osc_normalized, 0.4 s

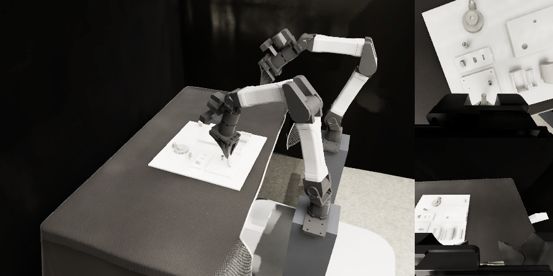R 331 -251 218, 73 0 -68, -1 -100 -1, 74. L 358 138 68, 26 -8 -96, -31 -95 -1, 14. Camera 22 1153 819, 33 -78 -53, -92 -39 0

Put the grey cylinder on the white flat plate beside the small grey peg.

[0.000, 0.000, 0.000, 0.000, 0.000, 0.000, -1.00, 0.006, 0.004, -0.043, 0.000, 0.000, 0.000, 1.00]
